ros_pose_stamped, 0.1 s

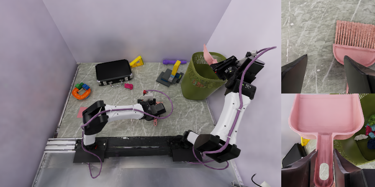R 334 -414 385, 94 -11 -31, -29 -74 -61, 26. L 228 -53 93, 76 3 -65, 5 -100 1, 66. Camera -122 7 858, 52 -3 -86, -2 -100 2
right_pose: {position: {x: 0.3339, y: -0.4137, z: 0.3851}, orientation: {x: -0.744, y: 0.319, z: -0.563, w: 0.166}}
right_gripper: {position: 0.0262}
left_pose: {position: {x: 0.2282, y: -0.0526, z: 0.0929}, orientation: {x: -0.907, y: -0.024, z: -0.420, w: 0.005}}
left_gripper: {position: 0.0656}

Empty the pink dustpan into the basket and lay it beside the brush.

right_pose: {position: {x: 0.3340, y: -0.4161, z: 0.3878}, orientation: {x: -0.779, y: 0.215, z: -0.584, w: 0.081}}
right_gripper: {position: 0.0000}
left_pose: {position: {x: 0.2382, y: -0.0120, z: 0.0927}, orientation: {x: -0.914, y: -0.059, z: -0.401, w: 0.009}}
left_gripper: {position: 0.0660}
